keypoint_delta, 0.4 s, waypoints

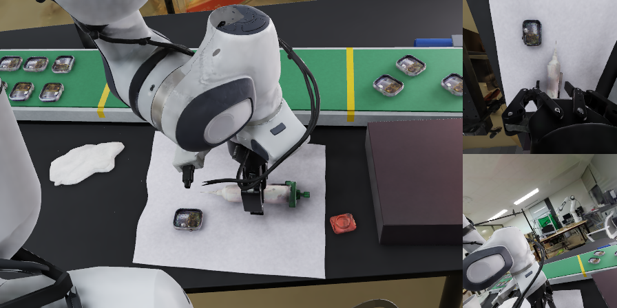R -33 727 527, 0 100 0, 13 0 99, 67. Camera 748, -8 76 64, 99 11 0

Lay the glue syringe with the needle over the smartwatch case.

R500500500504499539494499460
